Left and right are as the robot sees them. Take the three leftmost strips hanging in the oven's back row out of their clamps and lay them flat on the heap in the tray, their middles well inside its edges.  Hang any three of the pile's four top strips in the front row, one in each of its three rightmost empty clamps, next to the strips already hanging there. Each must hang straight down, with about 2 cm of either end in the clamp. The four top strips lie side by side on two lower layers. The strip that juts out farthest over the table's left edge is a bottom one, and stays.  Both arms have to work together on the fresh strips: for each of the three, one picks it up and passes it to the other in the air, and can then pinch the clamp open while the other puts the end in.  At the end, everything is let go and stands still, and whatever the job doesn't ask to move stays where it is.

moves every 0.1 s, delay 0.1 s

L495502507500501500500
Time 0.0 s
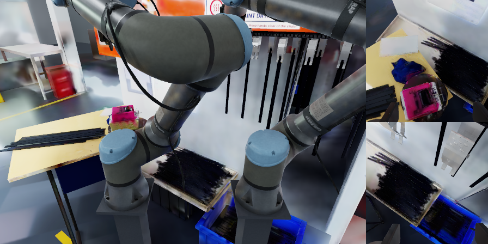C527 R549545481506589546600496495087 L438539487499587549600504496088

L491505513499503501500
L479511532498506502500
L470515544497509503500
R498506504502502499462 L457522553496512503500
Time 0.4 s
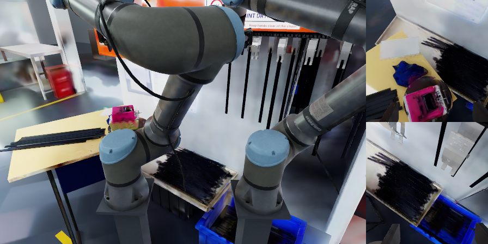C527 R549545481506589546600496495087 L433541494500588548599505491088

R496513509504504499462 L452526551495514503500
R490530520510508497464 L442532534493518505500
R486543528514512496481 L437536517492521505500
R481555536517515495500 L433539494492523506500
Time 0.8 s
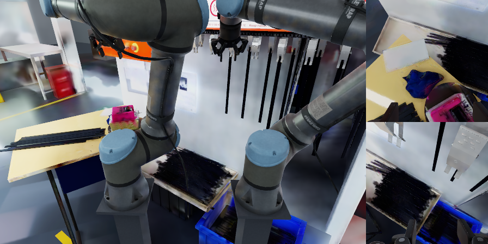C527 R547552486511585552599494488051 L415552510505591541595508471088

R480559539518516495500 L435540484492523506500
R480562540519517494500 L436539476492523506500
R480562540519517494500 L436540475491523506500
R488559544519516494482 L435539476492522506500
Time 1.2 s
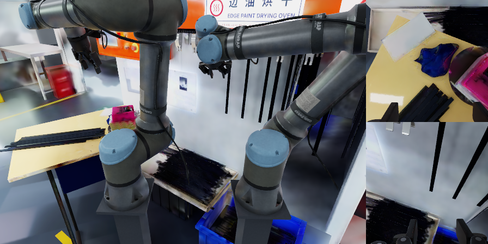C527 R540573500529569566594493466050 L391567504508595529582510443088

R495557548518515495482 L435540476492523506500
R513548554515514495483 L435539476492523506500
R525542556513512496500 L435539476491523506500
R536531555510509497500 L435539476491522506500
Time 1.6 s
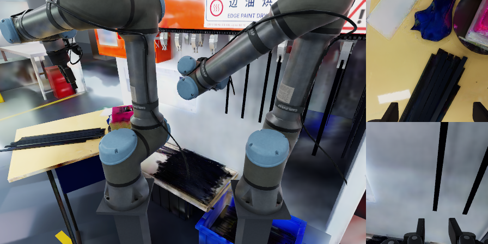C527 R540593518546552572585497448032 L367581495507598516561509421088

R537526551508507497500 L435540476492523506500
R529516537505505498500 L438537477493522506500
R519512524503503498500 L442535478493520505500
R508504510 L457525484494514504500
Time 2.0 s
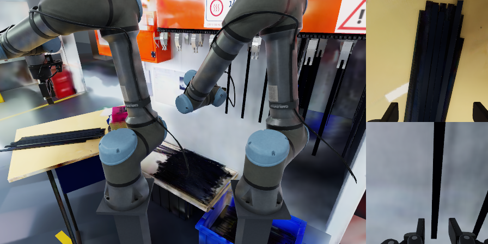C527 R552601535554543573580500441032 L344596486503600505536503407088

R503502505 L471517489496510503500
R500500501 L487506496498505501500
L494502499
hold
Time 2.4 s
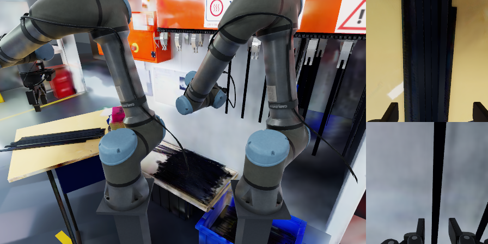C527 R553602537554542573580500440032 L335601483500600500524500403088

hold
hold
R506500506
R511500513
R521501525
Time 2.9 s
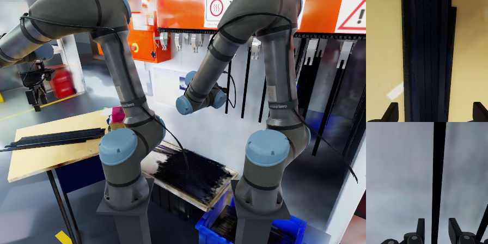C527 R554602538554542573580500440032 L335601483501600500524499403088

R527501533
R526501531
R519501523
R509501511500500500468
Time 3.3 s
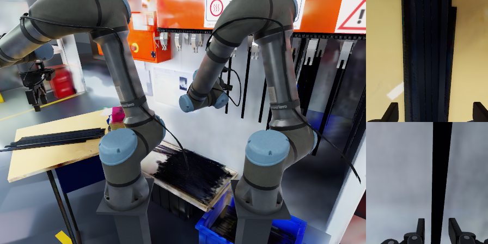C527 R563602548554542573580500440032 L334601483501600500524499403088

R505500505500500500468
R500500501500500500469
R500500501500500500486
R500500500500500500486
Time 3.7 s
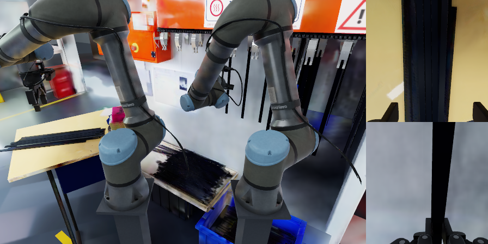C527 R564602551555542573580500440014 L334601483501600500524499403088

R500500500500500500486
hold
R500509500
R500517500
R499531498499500500490
R497537497498499500490
R487549490492495499490
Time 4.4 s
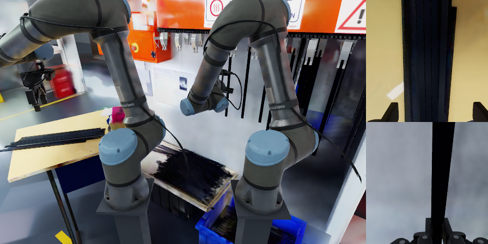C527 R564609550555542572580500440014 L334601483501600500524499403088

R478557484487491498490
R469565477482487498490
R468569476481486498490
R466570474481486497490
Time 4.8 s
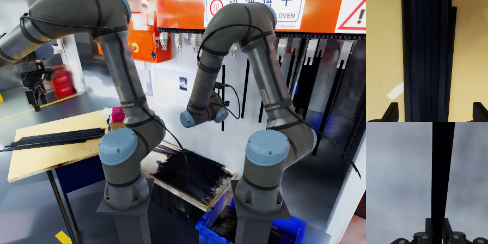C527 R556630544547553570586489451014 L334601483501600500524499403088

R467571474481486497490
R466571474481486497490
R467571474480486497490
R467571474481486497490
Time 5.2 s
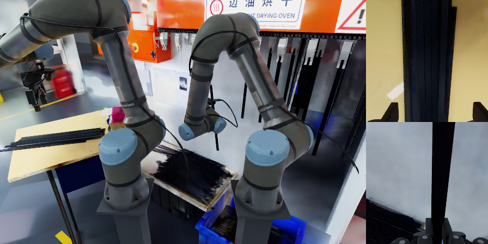C527 R544656535537568563593476471014 L334601483501600500524499403088

R467570474481486497490
R467571475481486497490
R467571475480486497490
R469573482477484497490
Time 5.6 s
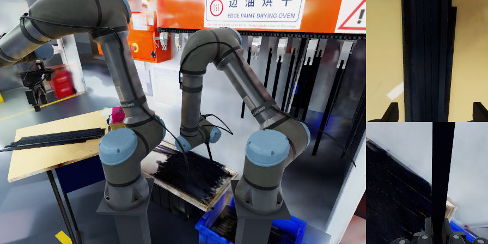C527 R532682526530581550595468495014 L334601483501600500524499403088

R470574488475483496490
R476571503472480496490
R482568513470479496490
R491559529469478496490
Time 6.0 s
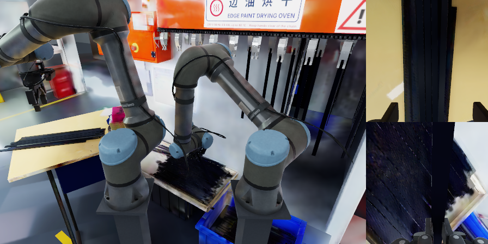C527 R522709523525593528590468528014 L334601483501600500524499403088

R495553536469478495490
R501546545469478495490
R502543548469478496490
R504544548470479496490
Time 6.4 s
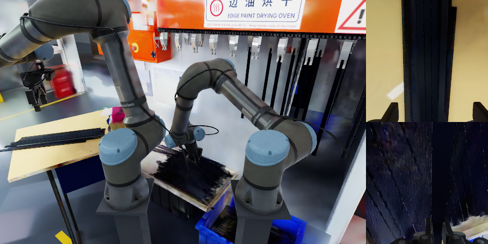C527 R520728538527596496576481562014 L334601483501600500524499403088

R504547546472480496490
R504548527482488497490
R503546511492495499490
R501536498
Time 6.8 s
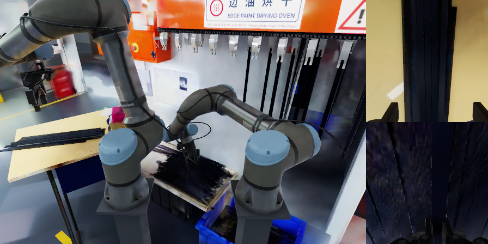C527 R521744552534591475560500580014 L334601483501600500524499403088

R500527500
R500514499
R500506499
hold
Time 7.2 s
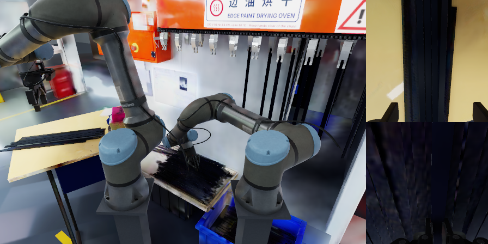C527 R521753552534591474560500580014 L334601483501600500524499403088

hold
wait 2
R500500500500500500518
R500499500500500500518
R500491500500500500518
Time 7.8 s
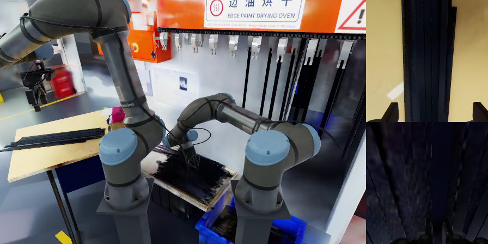C527 R521753552534591474560500580018 L334601483501600500524499403088

R500482500500500500508
R499461494505503501500
R498447487510506502500
R496443470520514503500
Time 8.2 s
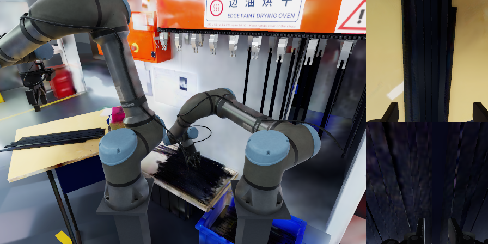C527 R521745550533591476562498578031 L334601483501600500524499403088

R494450459527519504500
R496454450531522504500
R496453452531521504500
R501448456531522505500
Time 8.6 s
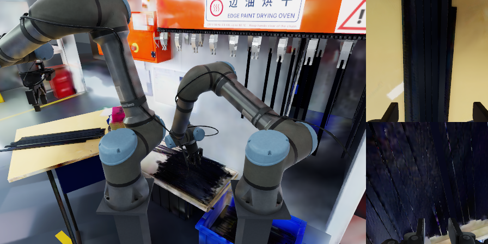C527 R520727534526597501579478558031 L334601483501600500524499403088

R505443460531522505500
R514435469530521505500
R519430475529520504500
R526426487526518504500
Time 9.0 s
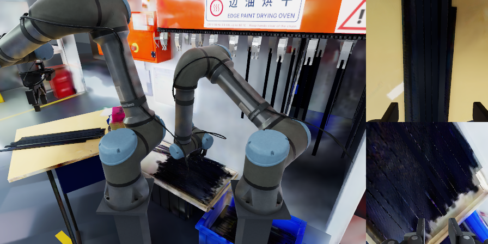C527 R524706520525592531592467523031 L334601483501600500524499403088

R529425493523516503500
R533426502520514503500
R534426504519513503500
R535427506518513503500
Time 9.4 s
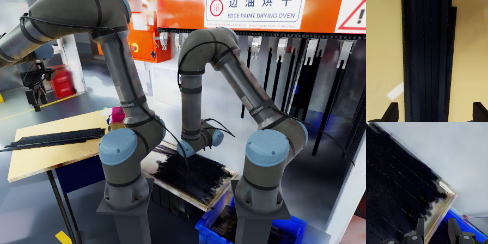C527 R535679517530581550595468495031 L334601483501600500524499403088

R536427505518513503500
R536427505518513503500
R536427505518513503500
R536427505518513503500
